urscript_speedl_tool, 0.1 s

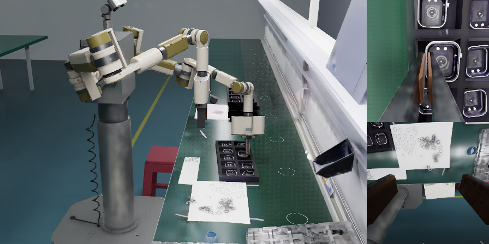R 69 527 1461, 2 100 -2, -13 -2 -99, 84. L 301 817 1829, 0 96 -28, -100 1 3, 2. Camera 869, 0 34 94, 100 0 0

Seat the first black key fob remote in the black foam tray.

speedl(in_tool([0.000, 0.000, 0.000, 0.00, 0.00, 0.00]), a=5) # right
rq_move(0) # right
speedl(in_tool([0.014, 0.010, 0.006, 0.04, 0.00, 0.00]), a=5) # left
rq_move(255) # left
